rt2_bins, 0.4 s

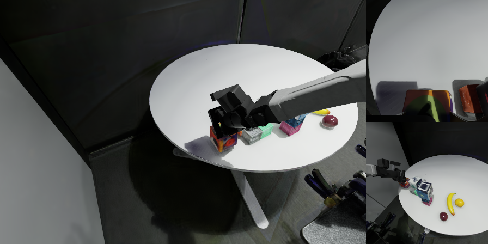R 548 244 94, 73 -3 -69, -3 -100 1, 64. Camera 150 541 654, 66 -23 -72, -42 -90 -9

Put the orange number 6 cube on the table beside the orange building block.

0 128 128 128 128 128 128 55
